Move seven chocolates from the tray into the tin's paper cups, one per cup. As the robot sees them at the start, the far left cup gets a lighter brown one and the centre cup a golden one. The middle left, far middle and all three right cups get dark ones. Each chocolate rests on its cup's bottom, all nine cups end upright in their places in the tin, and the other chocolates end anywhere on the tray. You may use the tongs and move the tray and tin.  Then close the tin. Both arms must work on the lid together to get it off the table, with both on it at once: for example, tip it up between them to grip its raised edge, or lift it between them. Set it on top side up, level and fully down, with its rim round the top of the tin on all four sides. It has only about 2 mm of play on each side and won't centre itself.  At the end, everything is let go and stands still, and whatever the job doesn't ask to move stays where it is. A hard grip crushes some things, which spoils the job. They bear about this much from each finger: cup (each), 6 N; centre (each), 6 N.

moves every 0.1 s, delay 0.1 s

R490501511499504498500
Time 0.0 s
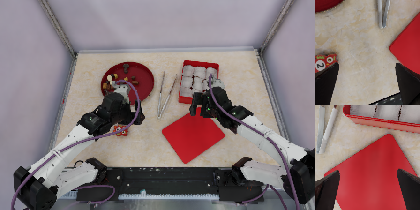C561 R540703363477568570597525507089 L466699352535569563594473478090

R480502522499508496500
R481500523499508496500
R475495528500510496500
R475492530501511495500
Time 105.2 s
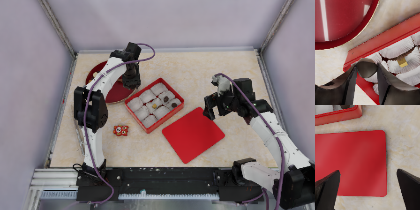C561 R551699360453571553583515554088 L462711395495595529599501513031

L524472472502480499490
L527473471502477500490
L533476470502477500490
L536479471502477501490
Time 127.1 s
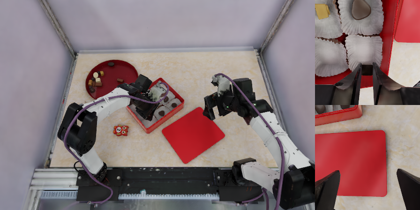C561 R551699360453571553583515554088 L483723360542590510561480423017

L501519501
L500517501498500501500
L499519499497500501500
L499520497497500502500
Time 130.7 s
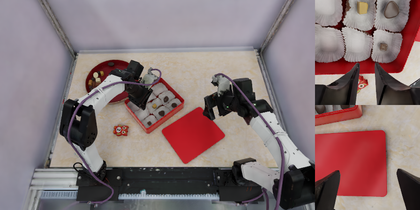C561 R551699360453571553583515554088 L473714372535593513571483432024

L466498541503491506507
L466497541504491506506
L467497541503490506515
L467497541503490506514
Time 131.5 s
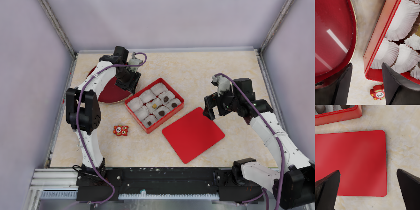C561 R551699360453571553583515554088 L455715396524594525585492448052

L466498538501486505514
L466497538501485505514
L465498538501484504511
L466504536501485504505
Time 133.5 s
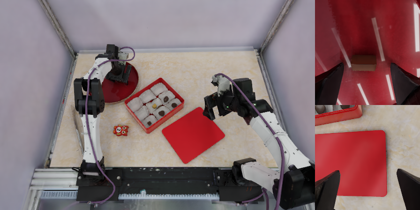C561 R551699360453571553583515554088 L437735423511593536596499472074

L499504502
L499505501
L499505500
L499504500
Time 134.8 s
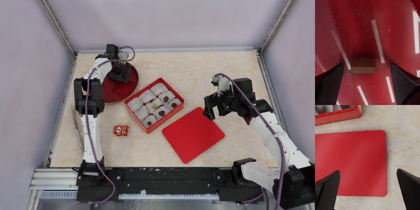C561 R551699360453571553583515554088 L438735424512592537596499471074

L494504496499500500483
L495504495499500500460
L500504493498501500469
L503504492498500500477
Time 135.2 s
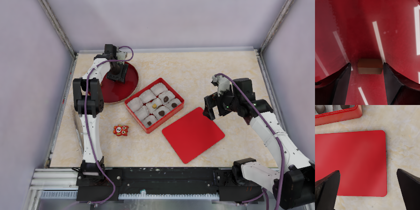C561 R551699360453571553583515554088 L435735425511591539596500472043

L504504490496500500493
L504504490496500500493
L504504490496500500494
L504489488496500500504
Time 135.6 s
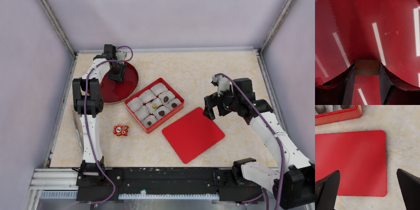C561 R551699360453571553583515554088 L435735426512591540596500472035

L503474486495500500500
L503453486496500500490
L503433486496500500490
L509415492501497500504
L509428494503497500500
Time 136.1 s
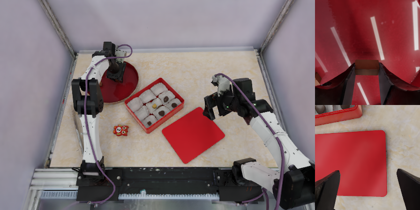C561 R551699360453571553583515554088 L435728423512593536596498471035

L514432487502493500500
L524444483502487500500
L535441487507482499500
L545446492512479498500
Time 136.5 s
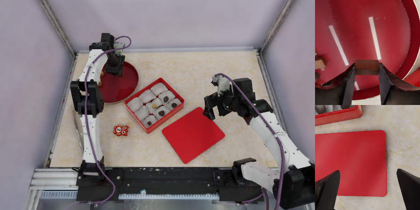C561 R551699360453571553583515554088 L438717423511593536597497477035

L549449493515477496500
L533454498515480497500
L531458501516479496500
L531460501515477496500
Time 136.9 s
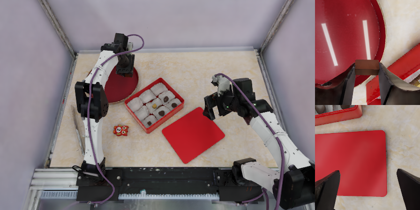C561 R551699360453571553583515554088 L453713419509591540599495490035

L527463499514478496500
L535460497514478496500
L540458495515477495500
L533458497515479495500
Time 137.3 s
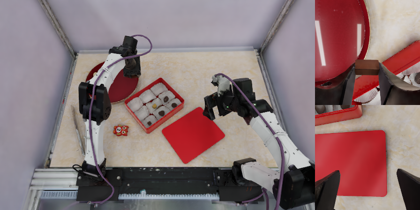C561 R551699360453571553583515554088 L462713417504589545600493506035

L534460496514477495500
L534462496514476495500
L529463497513477495500
L533470495512477496500
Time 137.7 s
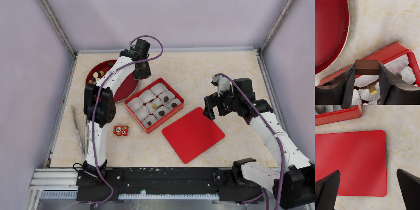C561 R551699360453571553583515554088 L474712414500587549597489521035

L531476495511477497500
L528481496510477498500
L521484498508481499500
L513491498506485500500
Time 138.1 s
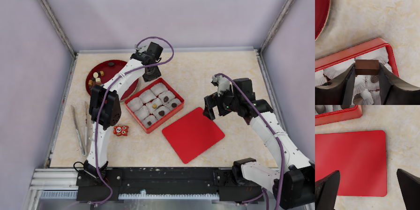C561 R551699360453571553583515554088 L485712411495585552592484534035

L505494499505487500500
L503493499506489501500
L504493499506491501500
L505495498506493501500
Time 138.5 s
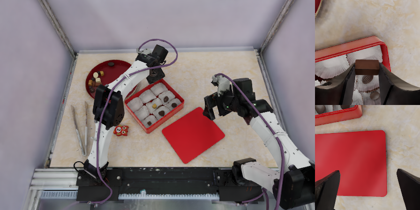C561 R551699360453571553583515554088 L488714410493585552589482542035

L506495498505494501500
L505495500506494501500
L505493501506494501500
L505494500506495502500
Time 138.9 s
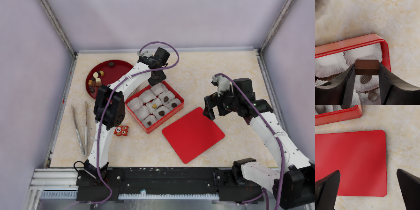C561 R551699360453571553583515554088 L490717409492585551588481544035

L503492501506495502500
L502490501506496502500
L500489502506496502500
L499488502506496503500
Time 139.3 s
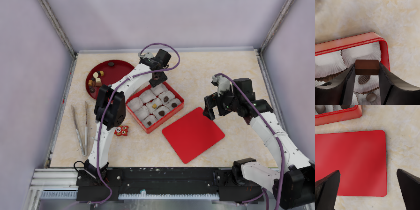C561 R551699360453571553583515554088 L491718409492585552587480545035

L499487502506496503500
L499486502506496503500
L500486502505497502500
L499487502504498501500
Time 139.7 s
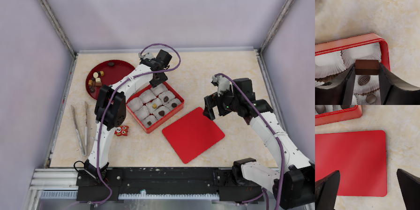C561 R551699360453571553583515554088 L491718409490584553587481546035

L498488502503498501500
L498489502
L499489502
L500490501
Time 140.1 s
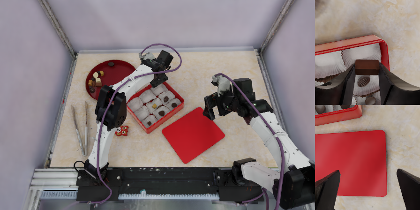C561 R551699360453571553583515554088 L491718409487583554586482548035

L501490500
L501492500
L500494499
L501495500
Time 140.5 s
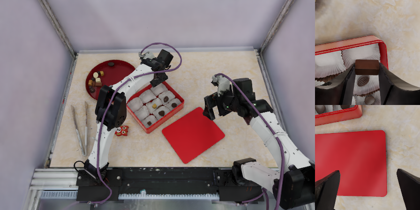C561 R551699360453571553583515554088 L491716409487583555586482548035

L501496500
L501497500
L501498500
hold
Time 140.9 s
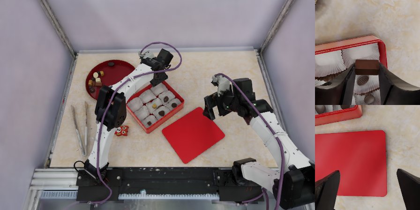C561 R551699360453571553583515554088 L491716409488583555586481548035

hold
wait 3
L501514501500500499500
L502523502501500498500
L503531503
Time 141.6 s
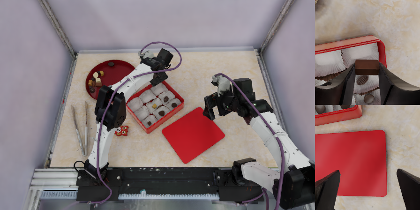C561 R551699360453571553583515554088 L491715410488582556586480548035

L502532502
L503527503
L502526502
L501528499
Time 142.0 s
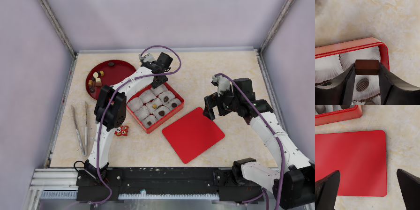C561 R551699360453571553583515554088 L491720410489582557586479547035

L500528498
L500526498498501501500
L500524498
L499526498
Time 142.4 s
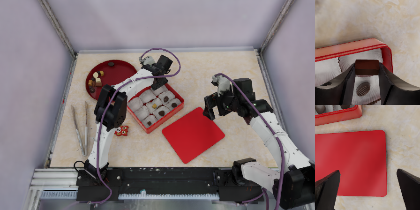C561 R551699360453571553583515554088 L491724410489581557585478547035

L498528496497500501500
L498527496496500502500
L499523496497500501500
L499523497497500501500
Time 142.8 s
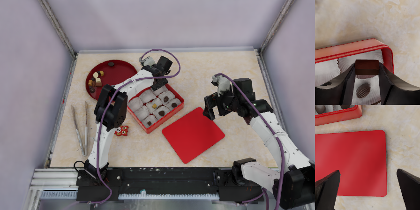C561 R551699360453571553583515554088 L491725410489581558585478547035

L499523497497501501500
L498523496496501502500
L498523496496501502500
L498522495496500502500
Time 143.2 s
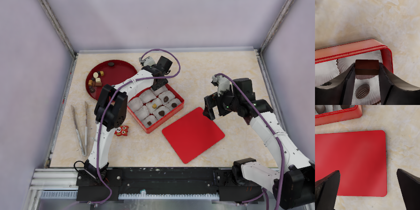C561 R551699360453571553583515554088 L491725410489581558585477547035

L498520496496500502500
L499517497497500501500
L500510498
L500502500
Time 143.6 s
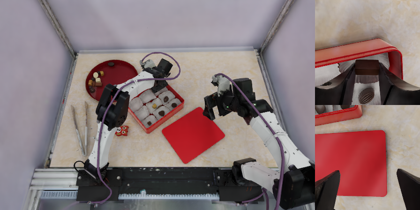C561 R551699360453571553583515554088 L491731409488583555586481547035

L500497502
L500496502
L500496502
L500496501
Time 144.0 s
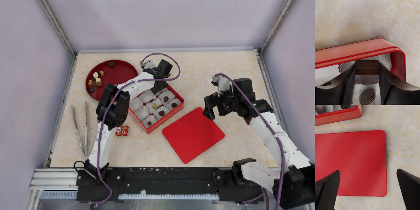C561 R551699360453571553583515554088 L491731409489583555586480547035

L500496501
L500497501
L500497501
L500497501
L500497501
L500497501
L500497501
L500497500500500500490
L500497500500500500504
L500497500
L500497500500500500514
L500497500500500500507
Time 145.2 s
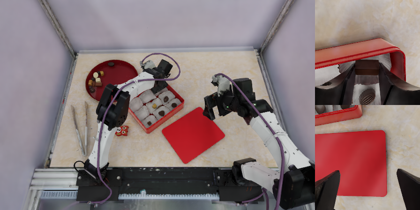C561 R551699360453571553583515554088 L491731409489583555586480547035

L500497500500500500505
L500497501
L500497501
hold
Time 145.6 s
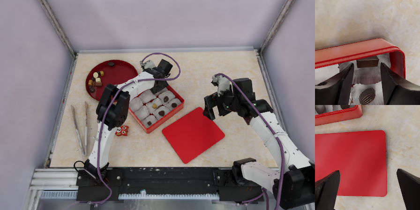C561 R551699360453571553583515554088 L491731409489583555586481547042

hold
L499483498
L498466497
L492446500501502500500
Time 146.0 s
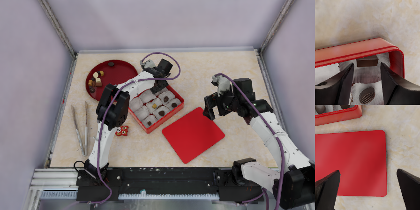C561 R551699360453571553583515554088 L491730409488583554586481547042

L485430503502504501500
L477438512505507500500
L467453522507510501500
L461473526506512502500
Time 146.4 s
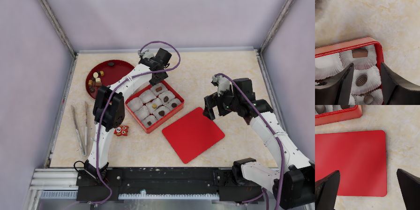C561 R551699360453571553583515554088 L490712411491581558587478544042

L460491528506513504500
L462500527505514505500
L464502525506515506500
L475497521506513504500
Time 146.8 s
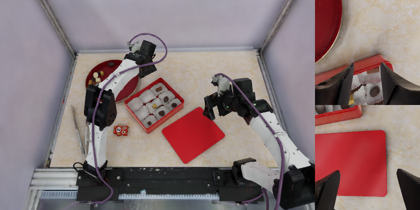C561 R551699360453571553583515554088 L476709419494579561591479536042

L474496523508513504500
L472495524508513504500
L466497527508514505500
L472496523507511504500
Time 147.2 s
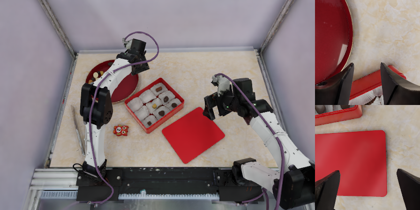C561 R551699360453571553583515554088 L467710425497576564595482526042

L471499525507511504511
L473504526507512504511
L470508529507514505509
L475510526505511504500
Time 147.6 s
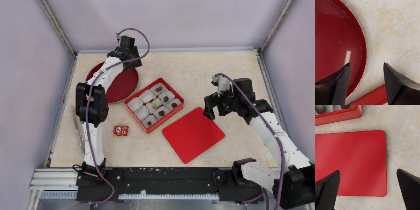C561 R551699360453571553583515554088 L457708431499573568597484518052

L472514527505511505508
L472515529505512505508
L469512533506514505506
L474508529506511504500
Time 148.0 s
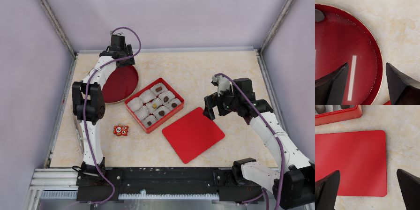C561 R551699360453571553583515554088 L447710437501571570599488510060

L471505530507511504508
L472506529507513505508
L469506532507515505506
L473508527506512504500
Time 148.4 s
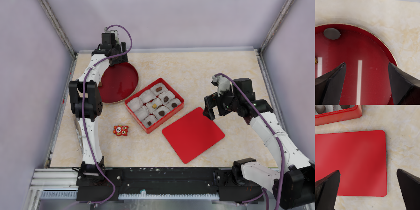C561 R551699360453571553583515554088 L438710444504569573600491502067

L470514526506512504500
L471518526506512505500
L470520531507514505500
L477518526507512504500
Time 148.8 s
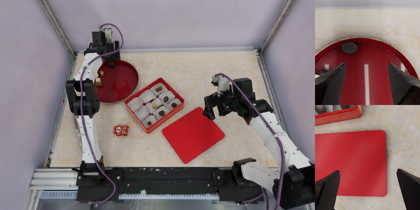C561 R551699360453571553583515554088 L427711450508566575600495494067

L483528518505510503500
L491535510503508502500
L497541509503508501500
L498548506501507501500
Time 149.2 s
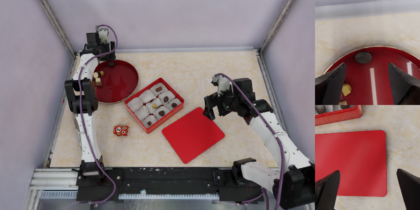C561 R551699360453571553583515554088 L421715454510564576599499488067

L497550503499504500500
L496545503
L497536503500501500500
L497530503
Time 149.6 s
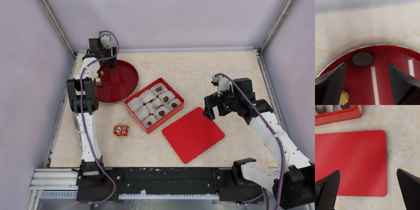C561 R551699360453571553583515554088 L421725454512565575599499486067

L497529502
L497530501
L497531501500500500500
L497531500
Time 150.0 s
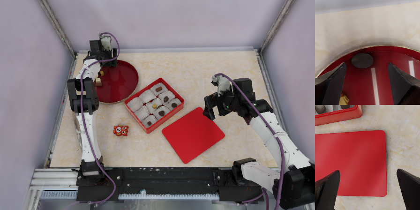C561 R551699360453571553583515554088 L421727454512564576599499486067

L498530500
L497528500
L497525500
L497523500
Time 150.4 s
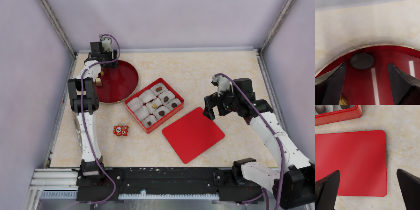C561 R551699360453571553583515554088 L421730454512564576599499486067

L497522500
L497522500
L497522500
L498520499
